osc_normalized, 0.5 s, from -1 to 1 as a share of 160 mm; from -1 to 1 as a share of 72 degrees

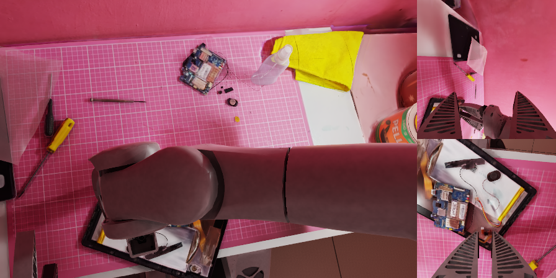R 466 128 30, 17 1 -99, -8 100 0, 27. L 360 254 180, 93 -2 -36, 36 -1 93, 119. Camera 370 124 739, 21 -21 -96, -16 -97 18

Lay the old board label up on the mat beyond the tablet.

[-0.175, -0.270, 0.139, 0.000, 0.044, -0.101, -0.27, 0.000, 0.000, 0.000, 0.000, 0.000, 0.000, -0.98]
